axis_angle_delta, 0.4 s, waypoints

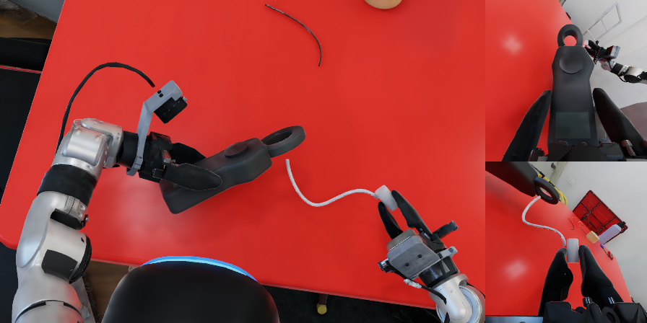R 306 -228 804, 84 53 -14, 49 -63 60, 18. L 317 45 808, 1 -94 -35, -67 -27 69, 67. Camera -3 10 1590, 40 -2 -92, 12 -99 7

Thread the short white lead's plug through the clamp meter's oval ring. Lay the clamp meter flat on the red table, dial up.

right position: 0.1 -0.2 0.1; rotation: 0.15 -0.28 -0.95 0.6; gripper: 0.0
left position: 0.1 -0.2 0.4; rotation: -0.95 -0.20 0.24 1.2; gripper: 2.7
